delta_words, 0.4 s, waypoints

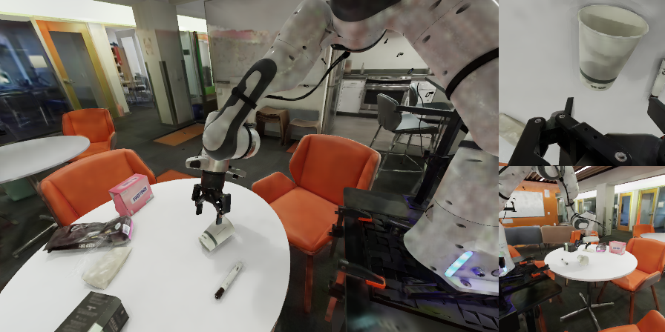R -155 465 493, -18 92 -34, 82 -4 -57, 87. Camera 587, -2 48 88, 100 4 0

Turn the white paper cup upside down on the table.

R left 13 down 2 near 15 tipaway 27 cw 4 tipright 17 open 1
